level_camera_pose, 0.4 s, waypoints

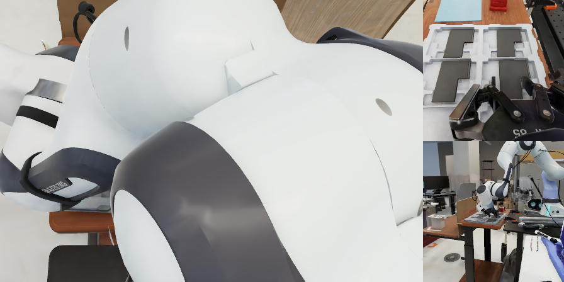R 54 827 322, 68 74 0, 0 0 -100, 57. Camera 851, 15 91 40, 99 -16 0
R514707330568574500500500400057

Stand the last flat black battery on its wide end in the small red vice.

R493701330567574499499499400057
